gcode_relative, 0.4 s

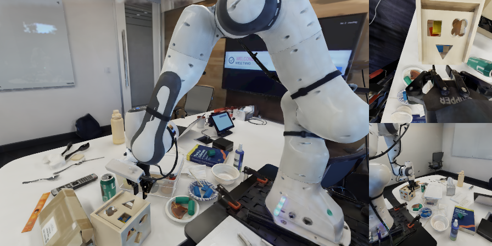R 425 304 135, 2 1 -100, 94 35 2, 39. Camera -93 579 633, 68 -65 -33, -68 -73 4

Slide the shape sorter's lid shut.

G91 G1 X0.4 Y-0.6 Z0.3 A0.1 B-0.1 C0.1 S38.6
